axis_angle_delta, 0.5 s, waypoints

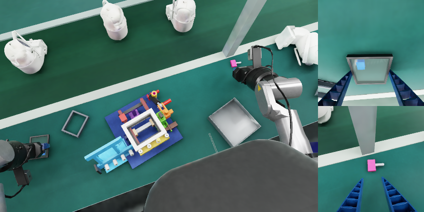R 466 -459 49, 68 -14 -72, -20 -98 0, 37. L 426 434 15, 25 -6 -97, 20 98 -1, 75. Camera 144 23 878, 31 -11 -94, -33 -95 0

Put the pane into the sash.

right position: 0.0 0.0 0.0; rotation: 0.46 0.22 -0.86 0.1; gripper: 3.8
left position: 0.1 0.0 1.3; gripper: 3.5
